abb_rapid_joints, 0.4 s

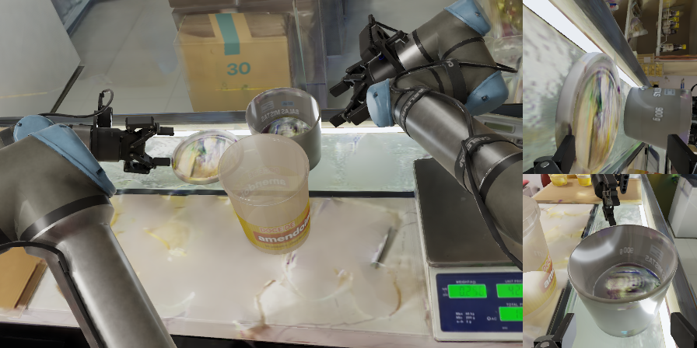R joints -65 -153 -45 -50 140 -61, 798 139 134, -8 82 -57, 99 10 0, 88. L joints -48 -149 -57 -105 31 46, 763 501 50, 34 -86 -37, 13 -35 93, 87. Camera -18 10 841, 65 25 -72, 18 -97 -16
T_ROB_R: MoveAbsJ [-65.3,-152.8,-44.9,-50.1,140.2,-61.2], vmax, fine, tool0;
T_ROB_R: g_MoveTo 87.6;
T_ROB_L: MoveAbsJ [-48.0,-149.1,-57.5,-105.3,31.1,45.5], vmax, fine, tool0;
T_ROB_L: g_MoveTo 87.0;

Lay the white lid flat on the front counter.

T_ROB_L: MoveAbsJ [-46.7,-149.6,-55.7,-108.0,31.9,47.3], vmax, fine, tool0;
T_ROB_L: g_MoveTo 87.6;
